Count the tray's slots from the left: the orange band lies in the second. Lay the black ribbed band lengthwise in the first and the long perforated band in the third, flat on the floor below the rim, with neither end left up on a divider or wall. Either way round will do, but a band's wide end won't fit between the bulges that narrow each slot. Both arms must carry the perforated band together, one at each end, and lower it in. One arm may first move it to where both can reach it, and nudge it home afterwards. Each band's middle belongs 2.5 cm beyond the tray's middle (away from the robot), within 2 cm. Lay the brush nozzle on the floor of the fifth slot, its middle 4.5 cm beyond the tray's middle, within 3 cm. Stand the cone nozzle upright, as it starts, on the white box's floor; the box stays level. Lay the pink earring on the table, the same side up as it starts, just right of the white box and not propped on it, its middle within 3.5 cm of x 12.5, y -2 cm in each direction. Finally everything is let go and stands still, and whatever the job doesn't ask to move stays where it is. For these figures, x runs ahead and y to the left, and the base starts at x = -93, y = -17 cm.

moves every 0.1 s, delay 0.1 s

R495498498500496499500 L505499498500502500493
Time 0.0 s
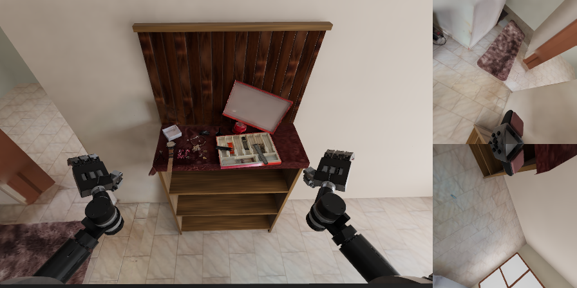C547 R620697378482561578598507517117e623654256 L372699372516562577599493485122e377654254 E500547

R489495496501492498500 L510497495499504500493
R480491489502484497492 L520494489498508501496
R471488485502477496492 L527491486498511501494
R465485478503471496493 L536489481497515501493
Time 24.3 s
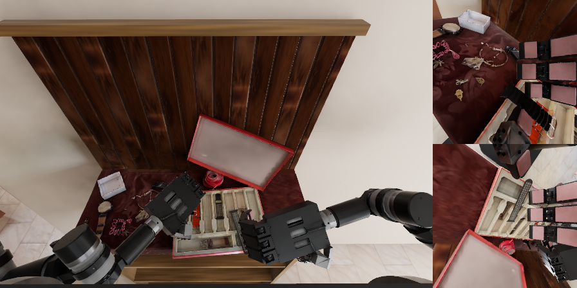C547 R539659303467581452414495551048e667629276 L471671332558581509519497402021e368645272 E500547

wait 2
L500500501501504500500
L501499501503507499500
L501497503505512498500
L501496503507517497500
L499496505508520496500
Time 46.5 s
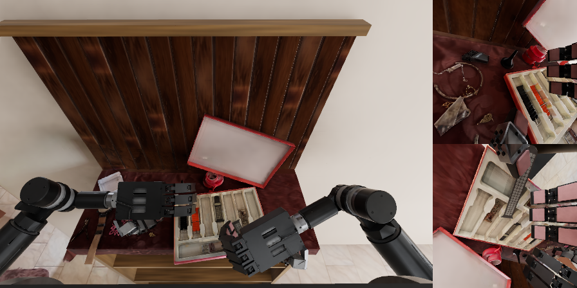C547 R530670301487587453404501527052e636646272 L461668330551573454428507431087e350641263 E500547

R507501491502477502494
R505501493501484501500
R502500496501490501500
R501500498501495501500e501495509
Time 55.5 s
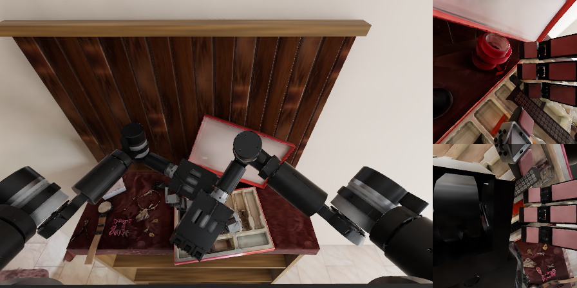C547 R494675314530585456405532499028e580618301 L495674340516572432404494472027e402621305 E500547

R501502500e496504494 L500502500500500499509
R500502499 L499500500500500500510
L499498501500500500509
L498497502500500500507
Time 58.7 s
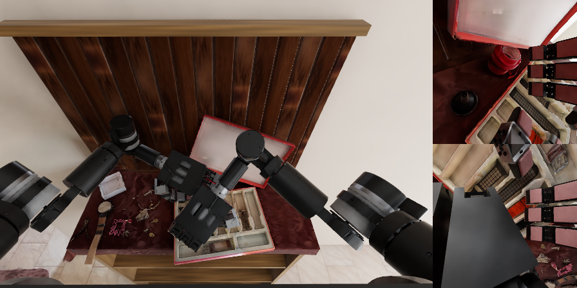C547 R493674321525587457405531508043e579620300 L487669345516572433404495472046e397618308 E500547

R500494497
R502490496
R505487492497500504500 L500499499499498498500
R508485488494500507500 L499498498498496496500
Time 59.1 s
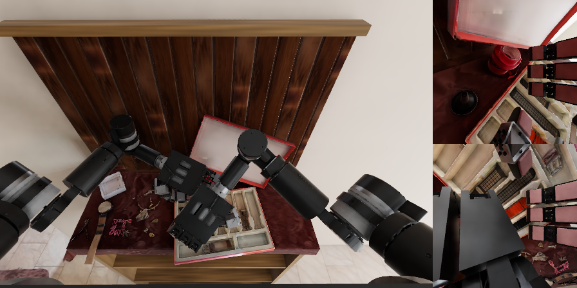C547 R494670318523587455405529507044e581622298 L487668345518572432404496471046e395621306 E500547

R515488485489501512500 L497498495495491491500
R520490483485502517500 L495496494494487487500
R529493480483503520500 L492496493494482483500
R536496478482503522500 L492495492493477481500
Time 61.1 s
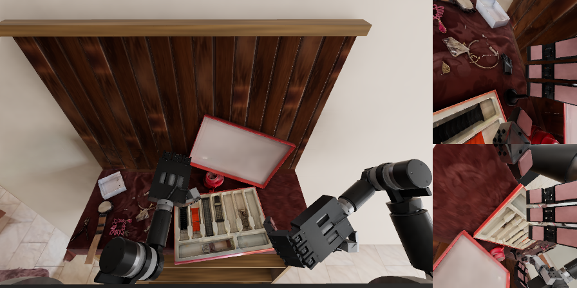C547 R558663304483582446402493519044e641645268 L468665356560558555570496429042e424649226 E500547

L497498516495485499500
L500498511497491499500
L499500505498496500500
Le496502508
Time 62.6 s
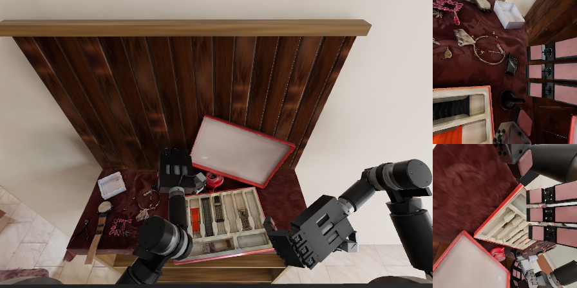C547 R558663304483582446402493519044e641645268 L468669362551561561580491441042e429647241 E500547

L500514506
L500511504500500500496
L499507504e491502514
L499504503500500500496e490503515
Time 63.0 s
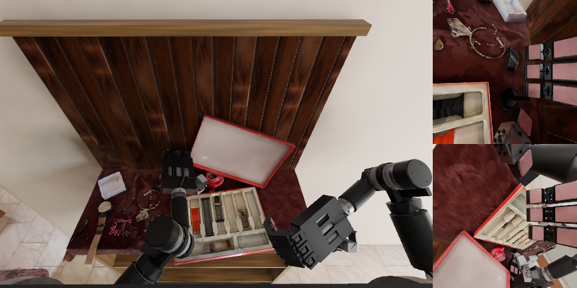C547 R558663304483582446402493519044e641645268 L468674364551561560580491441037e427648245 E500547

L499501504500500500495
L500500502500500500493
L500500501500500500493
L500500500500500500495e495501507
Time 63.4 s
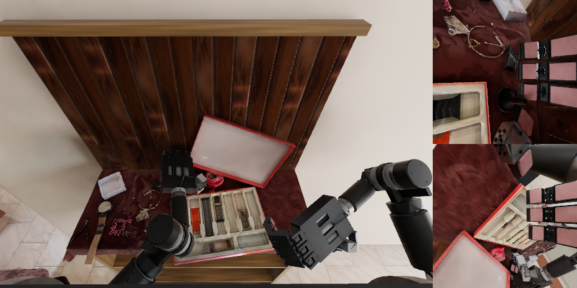C547 R558663304483582446402493519044e641645268 L468674365551561560580491441025e424649248 E500547

L500500500500500500493e495501507
hold
hold
hold
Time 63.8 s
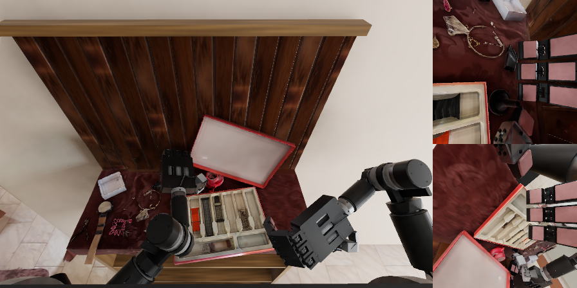C547 R558663304483582446402493519044e641645268 L468674365551561561580491441017e423649249 E500547

hold
hold
L500499500500500500496
L500498500
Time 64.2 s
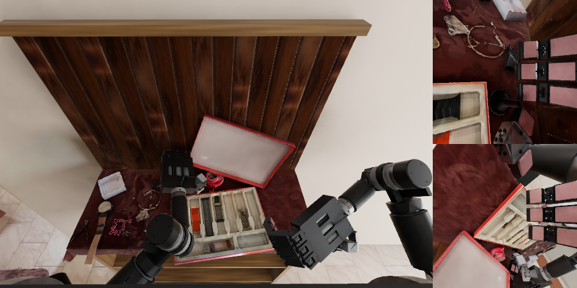C547 R558663304483582446402493519044e641645268 L468674365551561560580491441012e423649249 E500547

L500493500
L500487500
L500485500e496500509
L500484500e494500512
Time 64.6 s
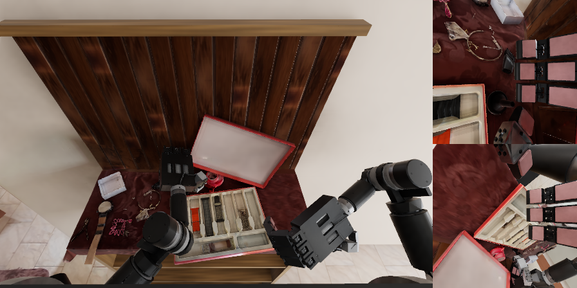C547 R558663304483582446402493519044e641645268 L468670365551561560580491441013e423649250 E500547

L500486501
L501490500
L500495500
Le498500505
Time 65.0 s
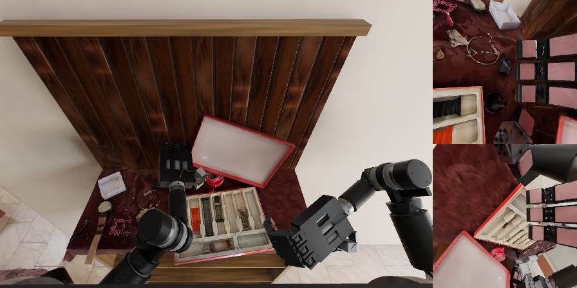C547 R558663304483582446402493519044e641645268 L468665365551561560580491441013e422649252 E500547

hold
hold
hold
hold
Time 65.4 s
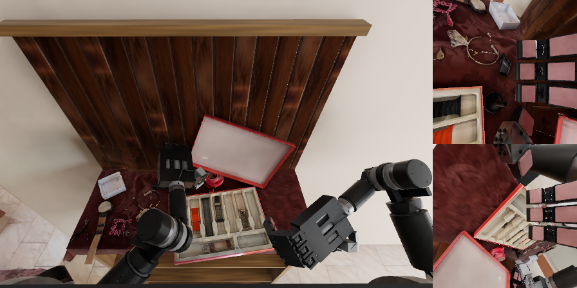C547 R558663304483582446402493519044e641645268 L468665365551561561580491441013e422649253 E500547

L501501498
L501502496
L501503492500500500512
L501504489500500500512
L501508488500500500510e492503501
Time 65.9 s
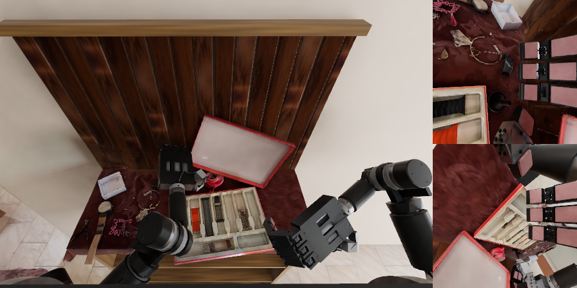C547 R558663304483582446402493519044e641645268 L468666362551561561580491441025e421649251 E500547

L501510489499500501507e491503503
L500511495500500501505
L500513497
L499511499
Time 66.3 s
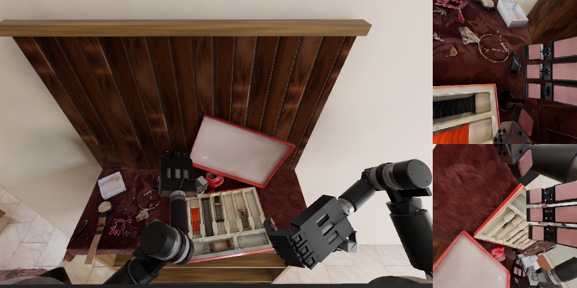C547 R558663304483582446402493519044e641645268 L469671359551561561580491441034e419650251 E500547

L499510501
L499507501
L500504501e495500509
Le495500508
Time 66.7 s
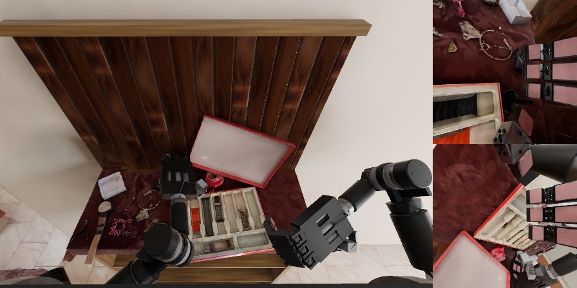C547 R558663304483582446402493519044e641645268 L469674359551561560580491441034e418650252 E500547

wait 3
L499500501
hold
L500500502
L500500502
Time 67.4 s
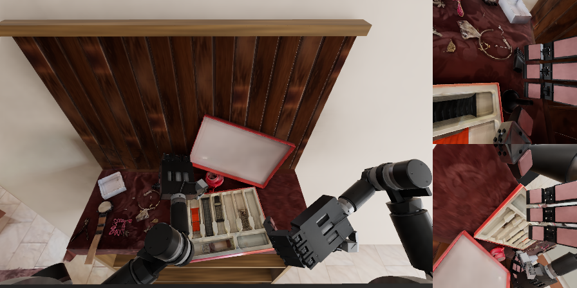C547 R558663304483582446402493519044e641645268 L468674360551561561580492441034e417650254 E500547

L499500502500500500495
L499500502500500500495e495500508
L499500502500500500495e495500509
L500499502500500500493
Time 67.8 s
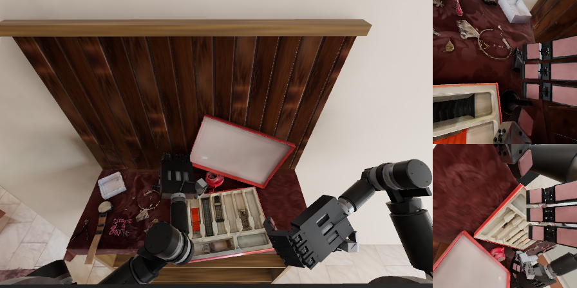C547 R558663304483582446402493519044e641645268 L468674360551561561580491441021e416650255 E500547

L500500501500500500495
L500500500500500500494
hold
hold
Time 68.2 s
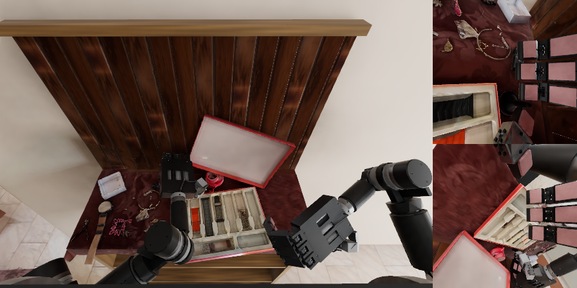C547 R558663304483582446402493519044e641645268 L468674361551561561580491441016e416650256 E500547

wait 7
L500498500
L500496500
L500491500
L500486500
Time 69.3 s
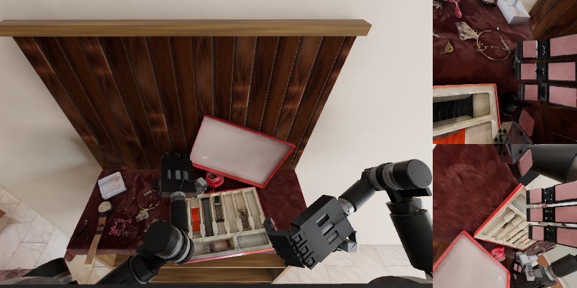C547 R558663304483582446402493519044e641645268 L468672360551562560580492441015e416650256 E500547

L500485500e498499508
L501485501e497499509
L501488501
L500492500
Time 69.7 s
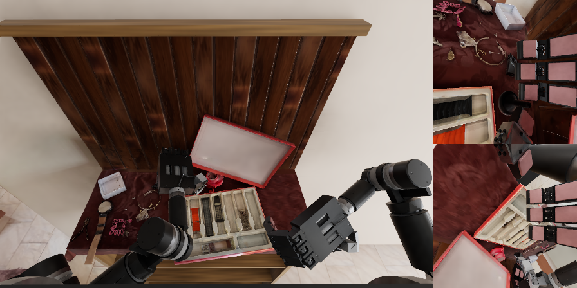C547 R558663304483582446402493519044e641645268 L468666360551561560580491441015e416650258 E500547

L500496500
hold
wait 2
L494499501500499500500
L488498502500498500500
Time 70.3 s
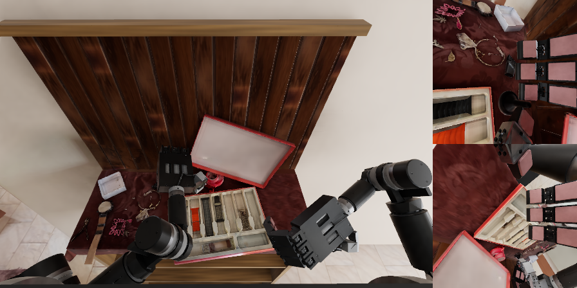C547 R558663304483582446402493519044e641645268 L468665361551561561581491441015e415650258 E500547

L476497502500495500500
L466496503500492500500
L456496504500490500500
L449496504500489500500
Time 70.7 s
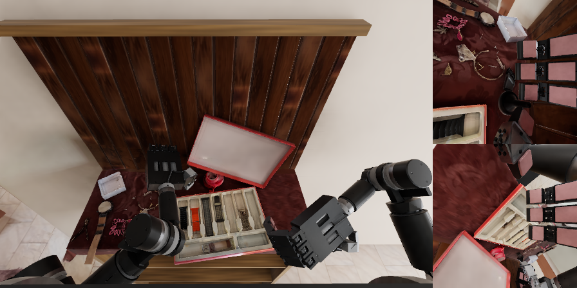C547 R558663304483582446402493519044e641645268 L453663362543561566587491451015e411651258 E500547

L447497504500488500500
L447498504500488500500
L447499504500488500500
L447500504500488500500
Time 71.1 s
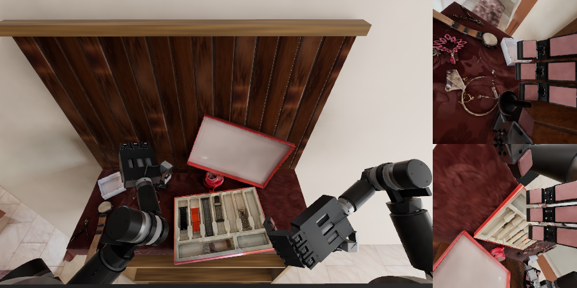C547 R558663304483582446402493519044e641645268 L430662363531561573594491468015e405652258 E500547

L447501504500488500500
L446502504500488500500
L447503504500488500500
L447504504500488500500
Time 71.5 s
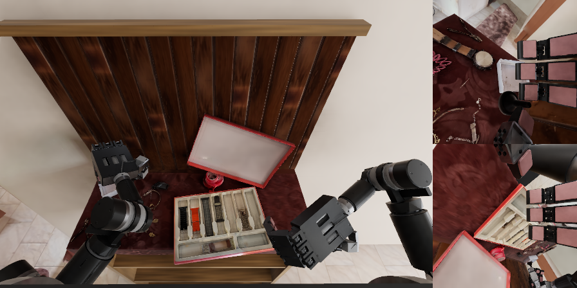C547 R558663304483582446402493519044e641645268 L407663365517561577598491485015e399652260 E500547

L454504504500490500500
L461504503500492501500
L472503502500494501500
L482502502500496500500
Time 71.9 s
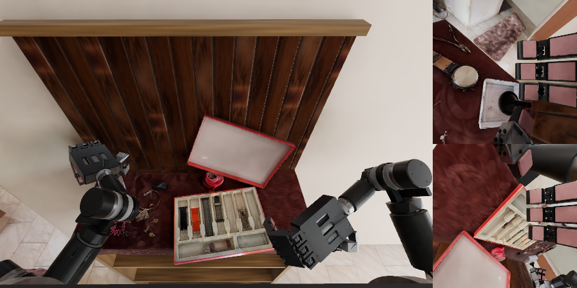C547 R558663304483582446402493519044e641645268 L391665366507562579600492498015e394652261 E500547

L492501501
L498501500
hold
hold
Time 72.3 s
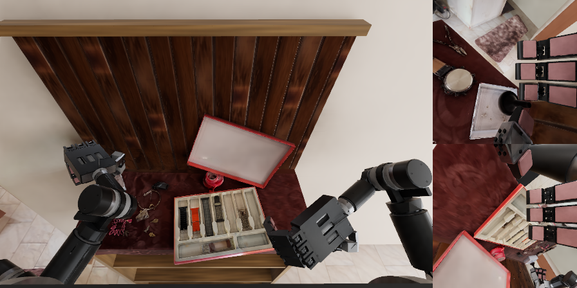C547 R558663304483582446402493519044e641645268 L389665366506561579600491499015e393651262 E500547

L500499499
L499498499
L499499499
L500500498
L500501499
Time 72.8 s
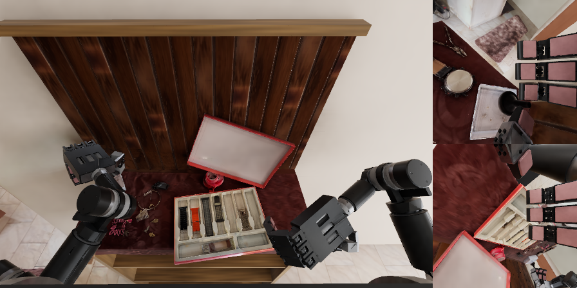C547 R558663304483582446402493519044e641645268 L388665366506561579600491499015e393651262 E500547

L500502499
L500501499500500500509
L501500499500500500509
L501500499500500500508
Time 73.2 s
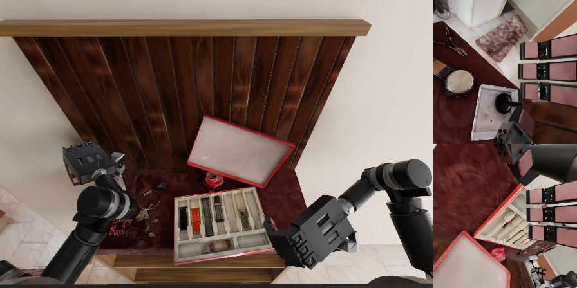C547 R558663304483582446402493519044e641645268 L388665365506561579600491499024e393652261 E500547

L502500498500500500507
L502497497
L503493497
L505489496500501500505
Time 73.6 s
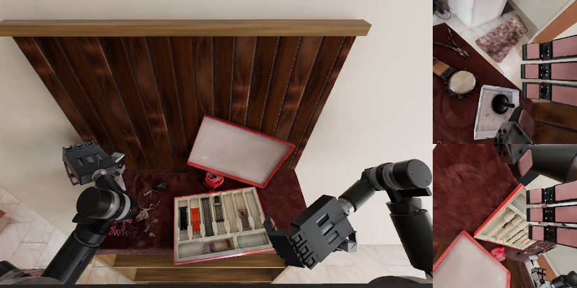C547 R558663304483582446402493519044e641645268 L389663364506562579600491499030e393652260 E500547

L507486495500501500505
L514492486501503500506
L520497478502506501506
L525507467501508501508
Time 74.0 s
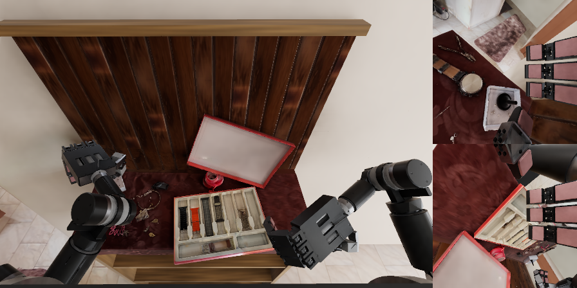C547 R558663304483582446402493519044e641645268 L395659359510560579600492494038e394653255 E500547

L529514459501509501510
L528517451501510502509
L527517447501510502507
L525516445501508501508
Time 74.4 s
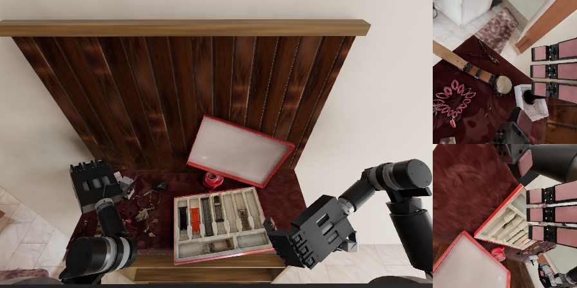C547 R558663304483582446402493519044e641645268 L407665339520559578598495480054e391656237 E500547

L523515444501507501507
L519513450501507501505
L516511456500506501500
L510507469500504501500
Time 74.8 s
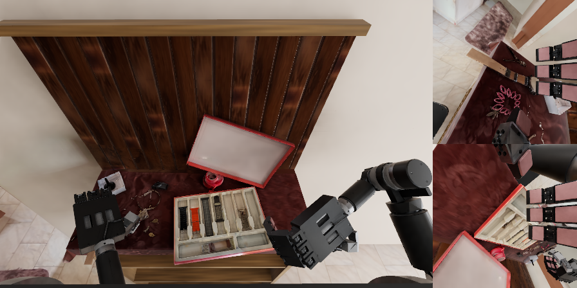C547 R558663304483582446402493519044e641645268 L416671318527558577595496470064e388656221 E500547

L506504480
L503502491e504497485
L501501498e504498490
hold
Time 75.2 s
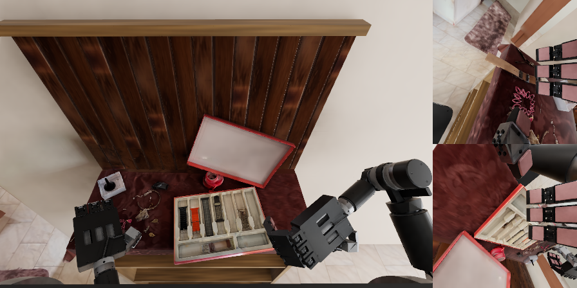C547 R558663304483582446402493519044e641645268 L418672313528558577595496469064e388655214 E500547

hold
hold
L500501501500498501500
L500503503500495502500
L501506506499489504500
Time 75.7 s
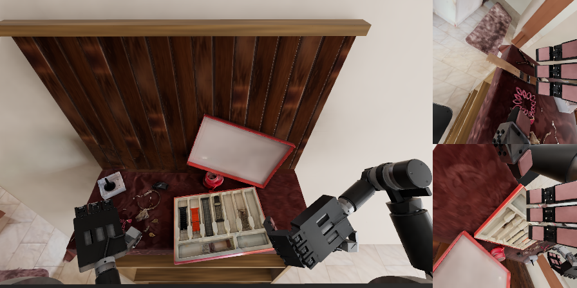C547 R558663304483582446402493519044e641645268 L417672313524558578596498472064e392655216 E500547

L501507508498485506500
L502507509499484506505
L502508509499484506505
L502505507499489504500
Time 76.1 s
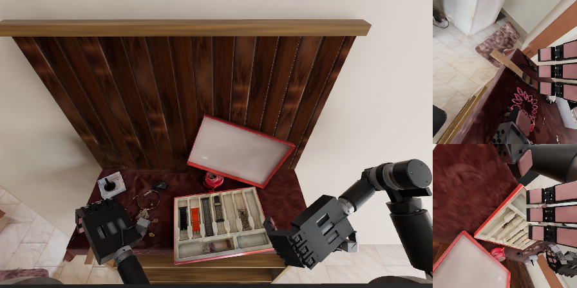C547 R558663304483582446402493519044e641645268 L417676316503561579600505492068e405655223 E500547

L502502505499493503500
L501501502500496502500
L501500501
hold
